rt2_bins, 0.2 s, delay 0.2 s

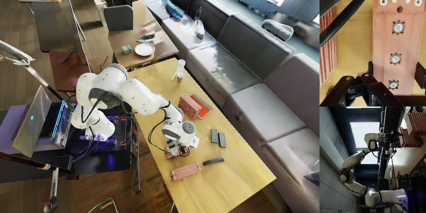R 556 -199 171, -1 1 -100, -26 97 1, 61. Camera 379 -481 1173, 6 53 -84, 100 -10 1

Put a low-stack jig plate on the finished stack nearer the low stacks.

0 128 128 128 127 127 128 42
